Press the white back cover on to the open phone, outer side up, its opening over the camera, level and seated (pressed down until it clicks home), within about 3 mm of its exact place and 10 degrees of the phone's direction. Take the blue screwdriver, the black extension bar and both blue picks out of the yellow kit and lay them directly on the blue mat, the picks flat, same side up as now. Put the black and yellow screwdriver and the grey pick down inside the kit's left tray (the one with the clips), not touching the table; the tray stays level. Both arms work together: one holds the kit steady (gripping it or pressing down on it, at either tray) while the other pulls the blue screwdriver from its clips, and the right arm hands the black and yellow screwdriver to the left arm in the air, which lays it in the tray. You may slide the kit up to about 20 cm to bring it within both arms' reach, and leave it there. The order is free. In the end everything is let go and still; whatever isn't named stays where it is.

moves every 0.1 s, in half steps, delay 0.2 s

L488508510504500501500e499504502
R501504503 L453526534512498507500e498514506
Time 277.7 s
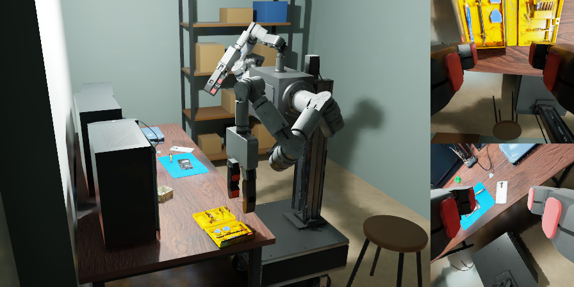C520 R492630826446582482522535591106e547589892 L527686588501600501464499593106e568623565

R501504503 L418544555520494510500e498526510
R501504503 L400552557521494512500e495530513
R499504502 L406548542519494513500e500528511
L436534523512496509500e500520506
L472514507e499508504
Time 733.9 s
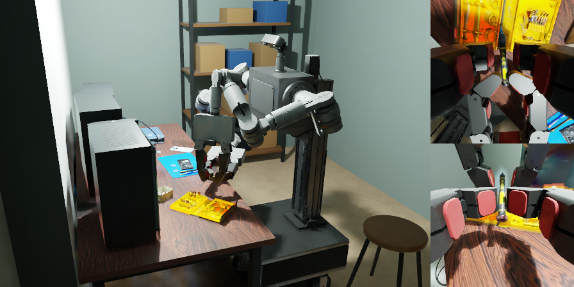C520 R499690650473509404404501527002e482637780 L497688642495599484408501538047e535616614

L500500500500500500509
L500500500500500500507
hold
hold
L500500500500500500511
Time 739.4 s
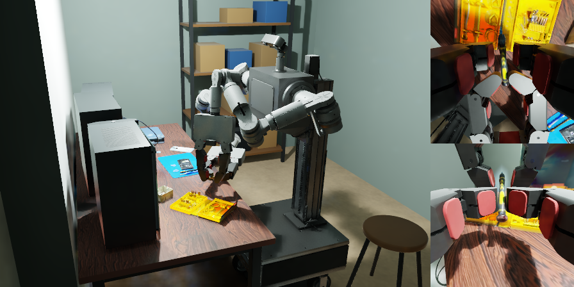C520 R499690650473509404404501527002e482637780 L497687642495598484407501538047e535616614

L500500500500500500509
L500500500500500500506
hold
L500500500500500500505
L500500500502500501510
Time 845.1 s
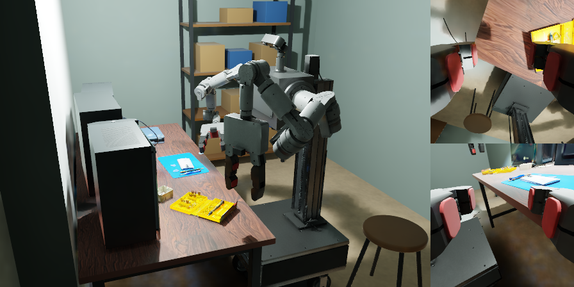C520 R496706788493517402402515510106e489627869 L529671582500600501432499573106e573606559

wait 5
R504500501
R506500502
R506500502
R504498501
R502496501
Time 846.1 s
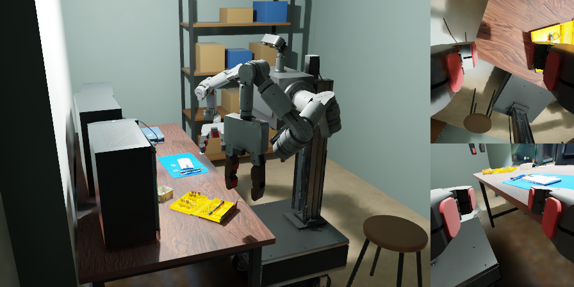C520 R497706788493517402402515510106e490627869 L529671582500600501432499573106e573606559

R500494500
R500488500
R500482500
R500474500
R500466500
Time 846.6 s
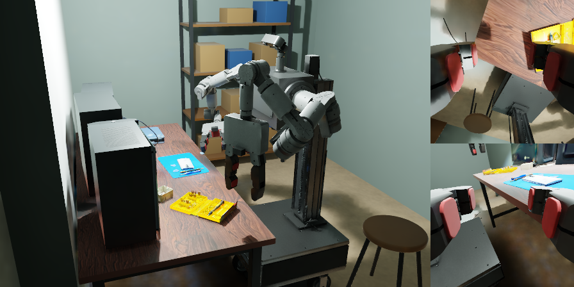C520 R498705788493517402402517510106e489625870 L529671582500600501432499573106e573606559

R500466500
R500470500
R498484499
R498496499
hold
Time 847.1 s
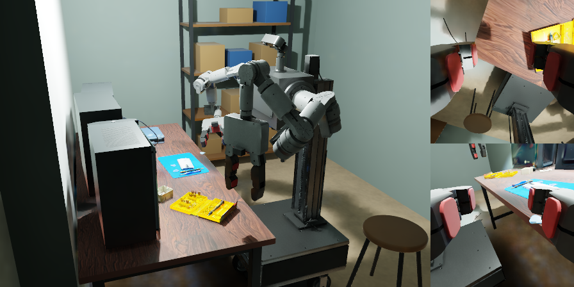C520 R498697788493517402402517510106e488618872 L529671582500600501432499573106e573606559

hold
R500500500500498504500e500502500
R500502500499496515500e501504498
R498504499499492525500e501508498
R499504497499486536500e498506495
R497508497500482547500e496510492
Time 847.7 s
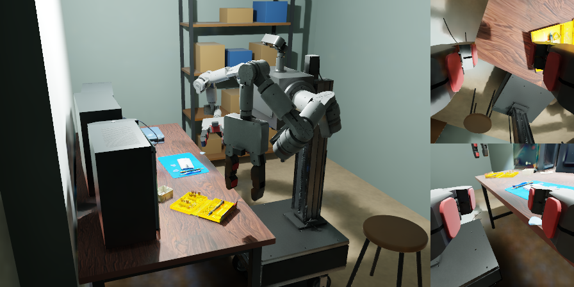C520 R498697789494517402401510508106e488618872 L529671582500600501432499573106e573606559

R494512498499480553500e496512492
R494514498497480559500e496514492
R492516499498478563500e497516490
R489518500496478567500e497514490
R489518500496478567500e497518490
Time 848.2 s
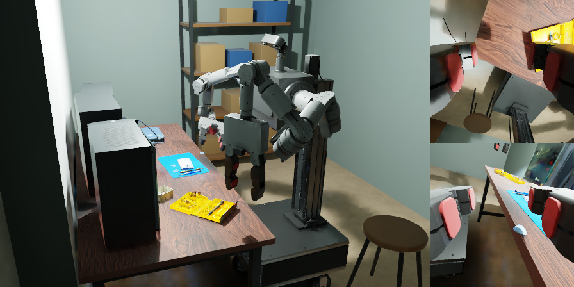C520 R497701788504516401407463491106e488621870 L529671582500600501432499573106e573606559

R489520502497478565500e497514490
R484520503495480564500e499516491
R486520503495480560500e499518491
R486520503497482554500e497514490
R486518503495486547500e498512493
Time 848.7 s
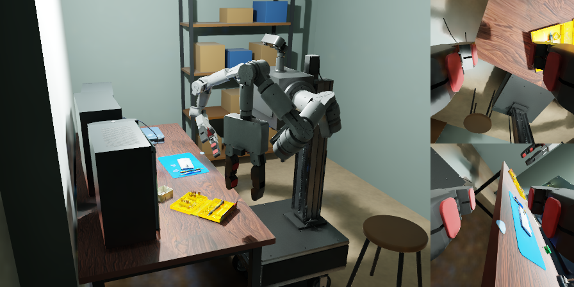C520 R493706789513518402449417478106e487624868 L529671582500600501432499573106e573606559

R487514501496488539500e500512494
R491510501498490527500e498504495
R495506502498494516500e499502497
R499502502500498506500e500502500
hold
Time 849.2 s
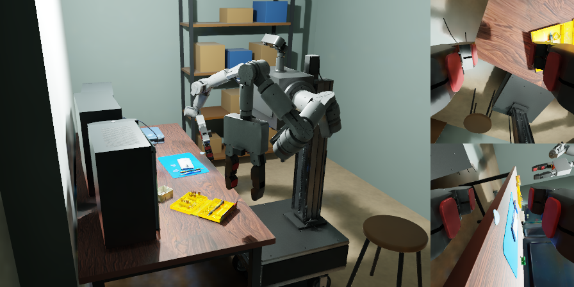C520 R490710789517520404483404477106e487627866 L529671582500600501432499573106e573606559

hold
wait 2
R498502499
R496504499
R495506496
R495506496
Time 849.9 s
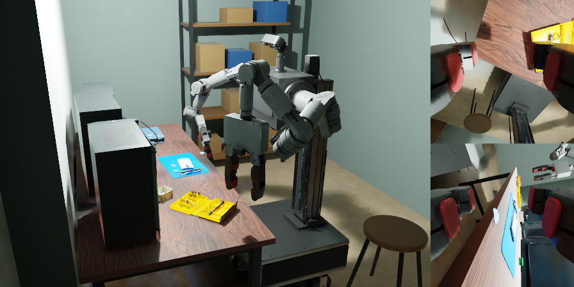C520 R489710789518521404485404477106e487628866 L529671582500600501432499573106e573606559

R496504499
R496504499
hold
R499502497
R497502497
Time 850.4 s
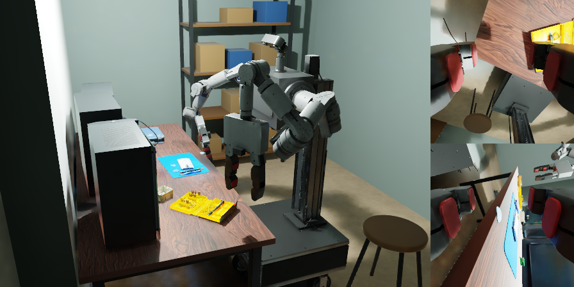C520 R489711789518521404485404476106e487629865 L529671582500600501432499573106e573606559

R496504499
R496504499
R496504499
R496504499
hold
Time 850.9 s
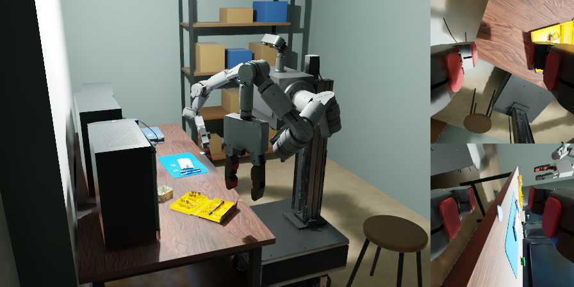C520 R488712789518521404485404476106e487630864 L529671582500600501432499573106e573606559

R499500497
R496500499
R496500499
hold
hold
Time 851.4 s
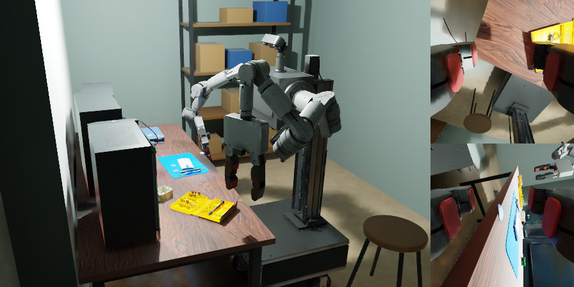C520 R488713788518521404485404476106e487631864 L529671582500600501432499573106e573606559

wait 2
R500500500500500500460
R500500500500500500460
R500500500500500500460
R500500500500500500460
R498500499500500500478
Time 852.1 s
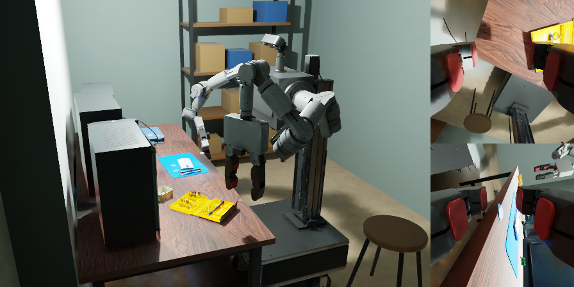C520 R487713788518521404485404476047e487631864 L529671582500600501432499573106e573606559

R500500500500500500487
hold
hold
hold
hold
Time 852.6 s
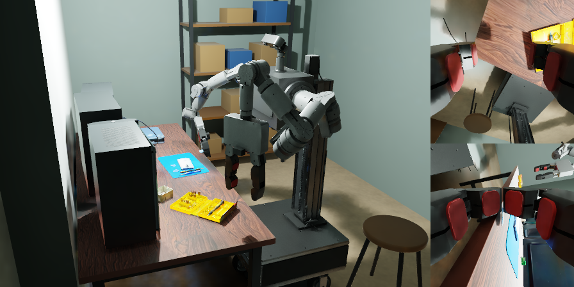C520 R487713788518521404485404476002e487631864 L529671582500600501432499573106e573606559

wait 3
R500494500
R502488501
R503472499
R503460499
R500442494
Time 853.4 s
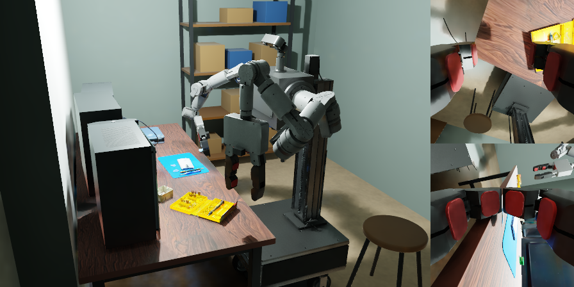C520 R487710788517520404485404477002e486628865 L529671582500600501432499573106e573606559

R499424487
R491426478
R481426465
R487458478
R495490496
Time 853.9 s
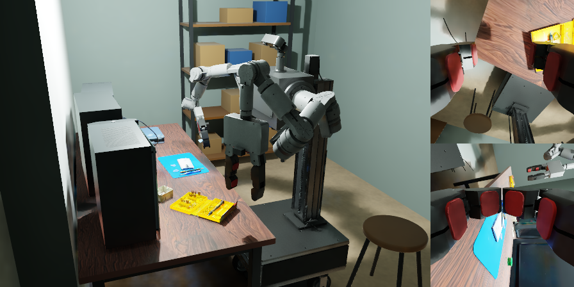C520 R486693784518520404485404477002e485609869 L529671582500600501432499573106e573606559

hold
hold
hold
R492498486498502499499e497502497
R467492451496506500499e488500487
R437482404492510499499e474498471
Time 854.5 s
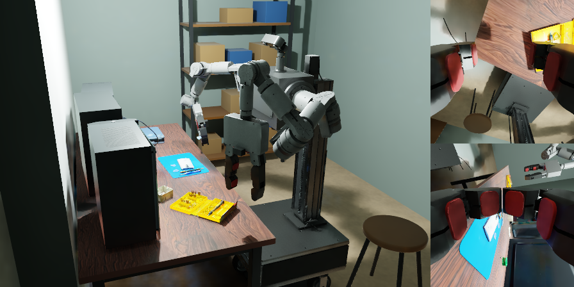C520 R485690782517520404486404477002e485604869 L529671582500600501432499573106e573606559

R413468361489516494499e465494457
R404456332489520489499e459488444
R406452318491522484499e457482433
R423452311495520475499e458478425
R451460311500518466499e460472417
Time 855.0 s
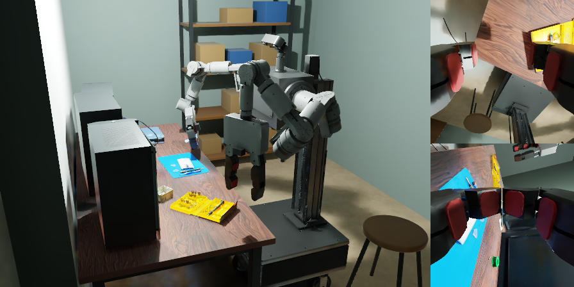C520 R466683749505512401477404487001e478602859 L529671582500600501432499573106e573606559

R484476325506514462499e467466415
R517494346511510459499e474464416
R545512374515506461499e481464418
R565530407520504465499e489464427
R572536433520500469499e494466440
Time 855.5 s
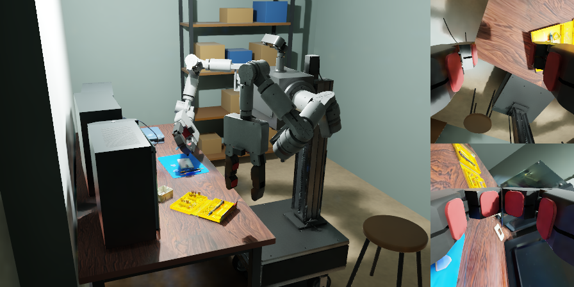C520 R460675703495516401445417489001e469594839 L529671582500600501432499573106e573606559

R562534459517500477499e500474455
R539522480511500487499e501484475
R513508494504500495499e501492492
hold
hold
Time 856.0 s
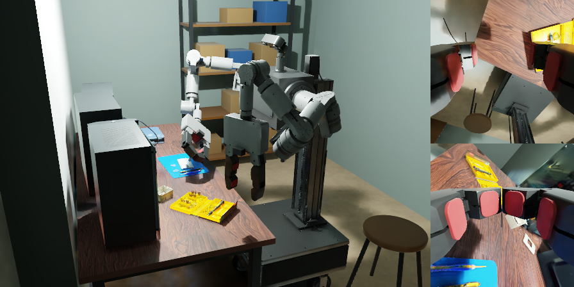C520 R475683690500530405429433479001e468588826 L529671582500600501432499573106e573606559

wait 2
R500502489e499502491
R498506461500502496499e493518472
R501512423495504490499e490542447
R507516389490508486499e488566423
R520516360489512479499e496586407
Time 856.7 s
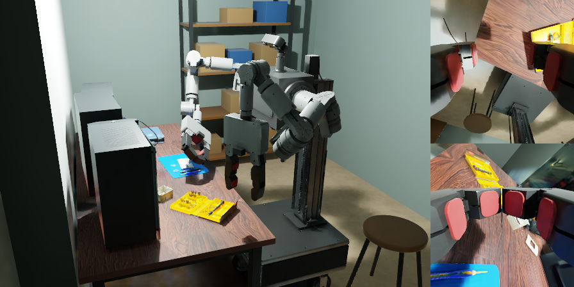C520 R475684685500530405427435480001e467591821 L529671582500600501432499573106e573606559

R536518340488514470499e509602397
R553514328487516461499e525612388
R566512328488520453499e544616388
R567510342489524449499e562612395
R581514357491524443499e577606401
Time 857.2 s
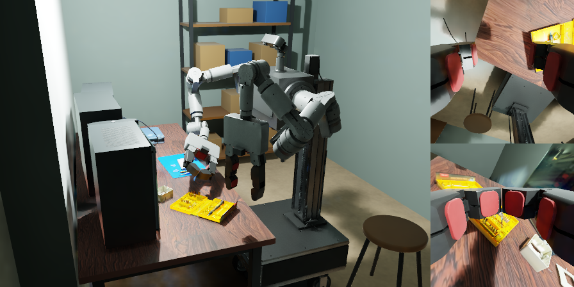C520 R483687645494519402411455497001e470615796 L529671582500600501432499573106e573606559

R581516379494522442499e585590414
R579518401496520443499e586574430
R570520428499516451499e576554445
R557516449501512462499e561536461
R534510472502508477499e536520479
